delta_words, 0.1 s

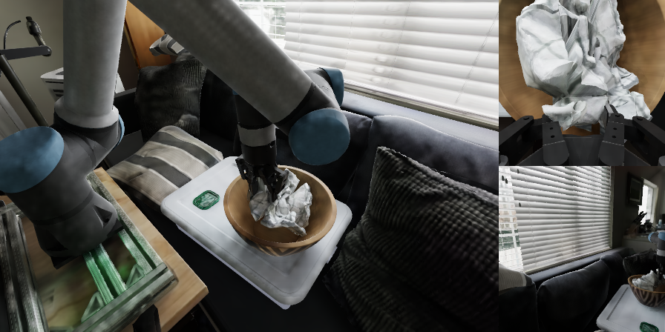R 7 421 436, 4 100 -4, 78 -6 -62, 45. Camera 764, -4 61 79, 100 7 0

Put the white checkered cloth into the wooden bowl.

R left 1 down 2 tipaway 0 close 38
